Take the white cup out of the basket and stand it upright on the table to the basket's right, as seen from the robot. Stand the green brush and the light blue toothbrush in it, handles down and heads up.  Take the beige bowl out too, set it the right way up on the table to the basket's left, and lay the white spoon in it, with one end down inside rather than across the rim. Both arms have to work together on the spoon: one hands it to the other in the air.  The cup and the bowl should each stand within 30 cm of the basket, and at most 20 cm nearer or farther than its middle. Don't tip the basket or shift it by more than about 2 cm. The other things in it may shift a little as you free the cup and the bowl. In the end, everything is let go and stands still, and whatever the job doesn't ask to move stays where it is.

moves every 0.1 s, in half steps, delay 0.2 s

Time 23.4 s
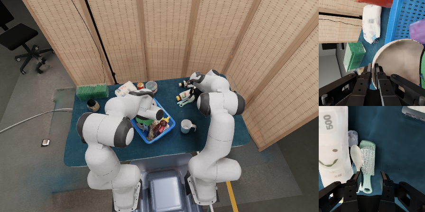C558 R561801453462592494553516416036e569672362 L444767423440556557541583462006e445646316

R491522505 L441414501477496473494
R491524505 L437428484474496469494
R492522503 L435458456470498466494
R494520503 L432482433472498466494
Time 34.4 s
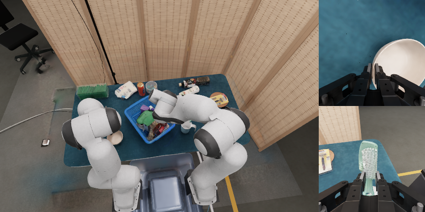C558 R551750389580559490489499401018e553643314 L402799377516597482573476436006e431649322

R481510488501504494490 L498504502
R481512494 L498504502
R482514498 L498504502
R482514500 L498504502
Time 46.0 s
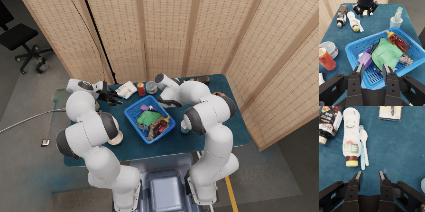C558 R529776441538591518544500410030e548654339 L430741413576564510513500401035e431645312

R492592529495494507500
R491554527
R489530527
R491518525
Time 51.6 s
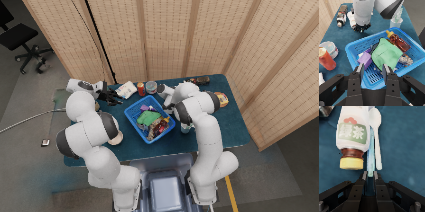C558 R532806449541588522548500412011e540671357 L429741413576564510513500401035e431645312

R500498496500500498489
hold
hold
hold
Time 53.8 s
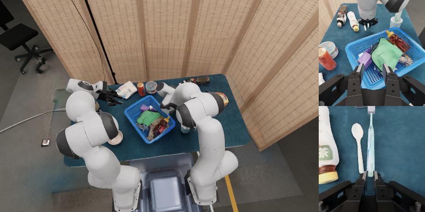C558 R537797436548587509517501401011e542664349 L429741413576564510513500401035e431645312

R495552493497508506490
R489540505497504506490
R489532509499504506490
R489526511499504506490
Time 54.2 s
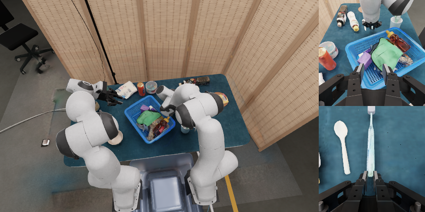C558 R538801429549587504508500400011e541664349 L429741413576564510513500401035e431645312

R488524513499502506490
R488522513499502506490
R488522513499502506490
R491522511499502506490
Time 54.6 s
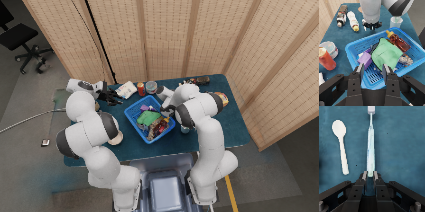C558 R538802429549587504507500400011e541664350 L429741413576564510513500401035e431645312

R493518511
R497510510
R497504506
R500498504
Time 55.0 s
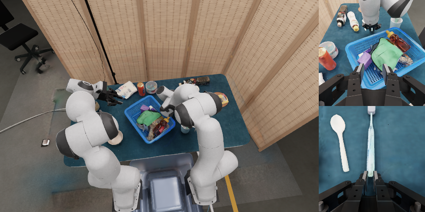C558 R536805430547588503505501400011e540666351 L429741413576564510513500401035e431645312

R500494500
R500494498
R500496496
R500496496
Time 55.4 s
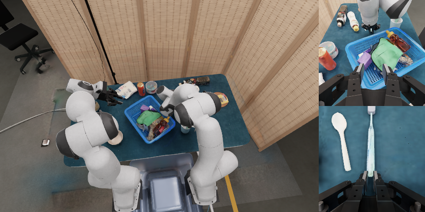C558 R536806431547588503505501400011e540667352 L429741413576564510513500401035e431645312

R500496496
R500496496
R500496496
R500496496
R502496496500500500526
R500496496500500500526
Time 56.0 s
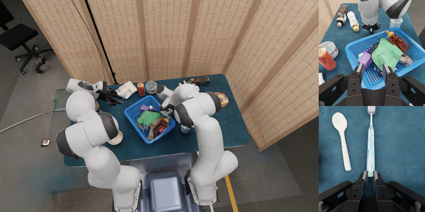C558 R536806431547588503506500400011e540667352 L429741413576564510513500401035e431645312

R500496496500500500526
R502496496500500500515
R502496496
R502496496
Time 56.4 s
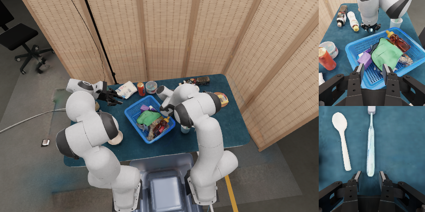C558 R536806431547588503506500400035e540667352 L429741413576564510513500401035e431645312

R502496496
R502496496
R502498496
hold
hold
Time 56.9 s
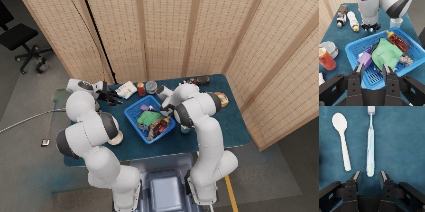C558 R536806431547588503506500400037e540666352 L429741413576564510513500401035e431645312

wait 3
R500482502
R500462502
R536454502498500518500
R570452503498502536500
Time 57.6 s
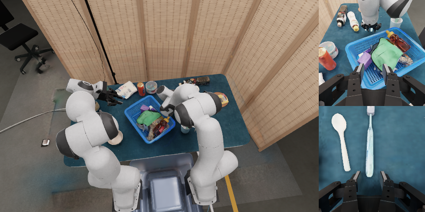C558 R536805430547588503506500400037e541665351 L429741413576564510513500401035e431645312

R610466504497502556500
R636480505498502566500
R643492502499502570500
R635500503499502570500
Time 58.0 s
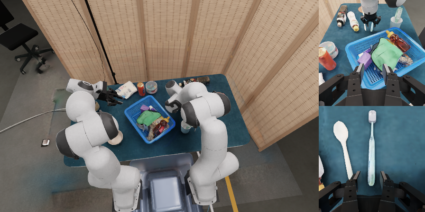C558 R545799432530595500506499400037e550660348 L429741413576564510513500401035e431645312

R622502505500500568500
R615504512500500568500
R593516516501500561500
R572530521499500554500
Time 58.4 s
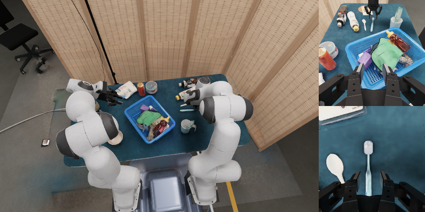C558 R569798431493600498506499400037e570657346 L429741413576564510513500401035e431645312

R529546528500500536500
R494558532499500522500
R472556531499500512500
R464546528499500508500
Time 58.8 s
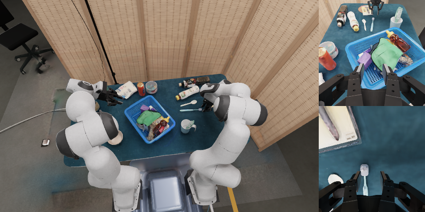C558 R583799430470595499506501400037e583659346 L429741413576564510513500401035e431645312

R476530529499502506500
R488520529
R495514528
R497514526
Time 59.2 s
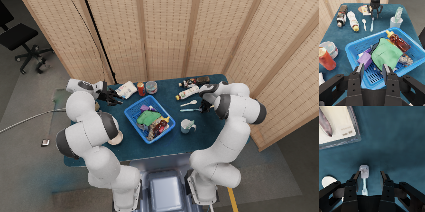C558 R579804430467594497507499400037e585663349 L429741413576564510513500401035e431645312

R497514524
R495516522
R496514516
R497510510
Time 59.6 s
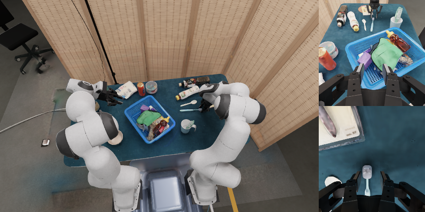C558 R579804431467594498507500400037e585663350 L429741413576564510513500401035e431645312

R500502504
hold
R502492496
R502494496
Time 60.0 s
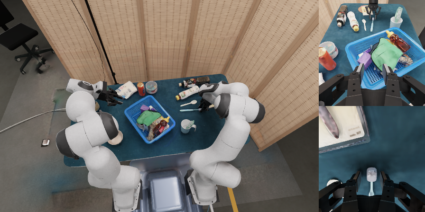C558 R578807434465594498505499400037e587666352 L429741413576564510513500401035e431645312

R503494494
R501494494
R501494494
R501494494
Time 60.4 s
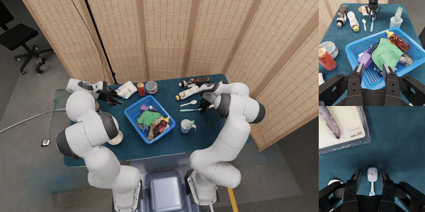C558 R578807434465594498505500400037e587666352 L429741413576564510513500401035e431645312

R501496494
R501496494
R501496494500498498464
R501496494500498498464
R501496494500498498466
R501498494500498498481
R501500494500498500485
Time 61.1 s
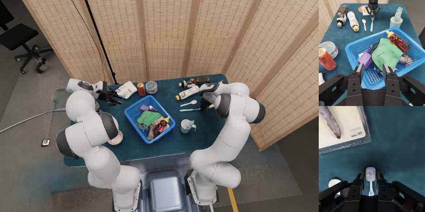C558 R579806434465594498505500400017e587666352 L429741413576564510513500401035e431645312

R500502496500498500485
R500502500500500500485
hold
hold
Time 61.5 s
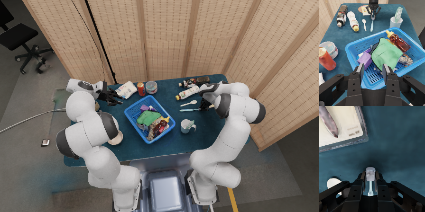C558 R578806433465594498505499400016e586665351 L429741413576564510513500401035e431645312

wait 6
R508484501
R514466502
R522432501498502498490
R527402497497504496490
R515372490486518484490
R504352484475532475490
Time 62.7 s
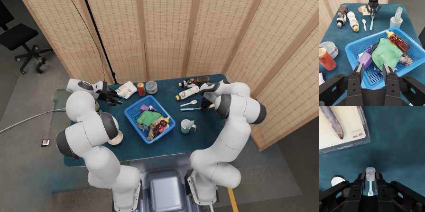C558 R580802434466594499505501400016e585663349 L429741413576564510513500401035e431645312

R489344478468542466490
R476342479464546461490
R472346478465548459490
R474354479465548459490
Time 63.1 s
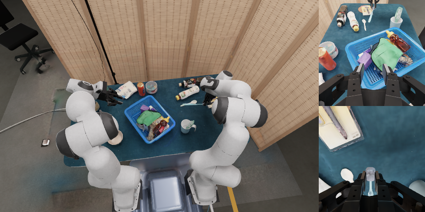C558 R582782433478597493489490401016e579655340 L429741413576564510513500401035e431645312

R475370471466550462490
R474384465466550462490
R466404451466550462490
R459416441465550459490
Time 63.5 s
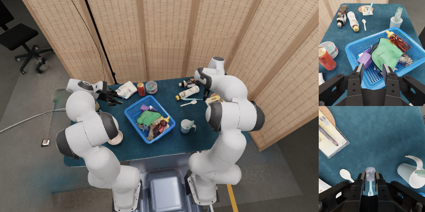C558 R577759428495598479462479410016e570649332 L429741413576564510513500401035e431645312

R447434423465550459490
R438444412465550459490
R430456397465548459490
R425462388465548459490
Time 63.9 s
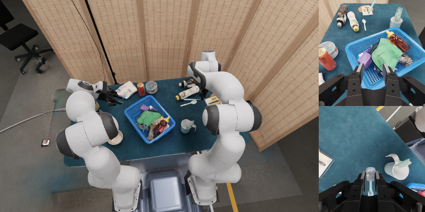C558 R570747418506592462436475428016e566648330 L429741413576564510513500401035e431645312

R424466384465548457490
R422470380467548458490
R419472375467548460490
R413472370466550462490
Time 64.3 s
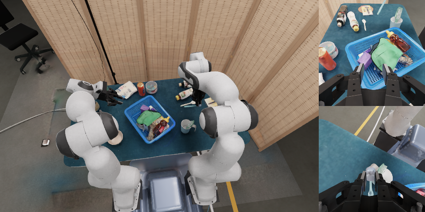C558 R560742402514581443415480451016e563647329 L429741413576564510513500401035e431645312

R420472381470546468490
R428474394473540472490
R445478421480530481490
R457480438486524486490
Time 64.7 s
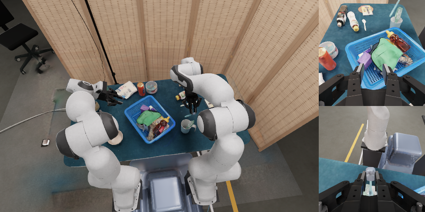C558 R548738385515568428403494475016e561647327 L429741413576564510513500401035e431645312

R471484460491516493490
R477486473494510499490
R482488482496506501490
R482488486498506504490
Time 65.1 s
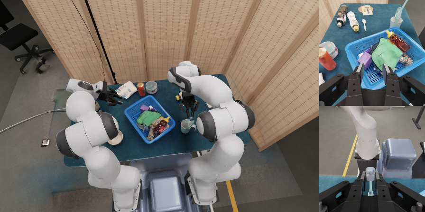C558 R544737378513562422401501485016e560646326 L429741413576564510513500401035e431645312

R482488486498506504490
R482488486498506504490
R487490488
R493492493
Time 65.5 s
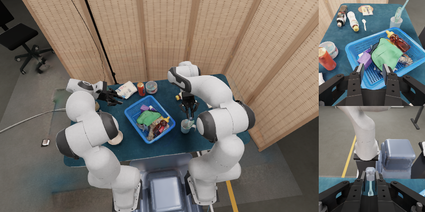C558 R543737377511561422401501486016e560646325 L429741413576564510513500401035e431645312

R497496496
hold
hold
hold
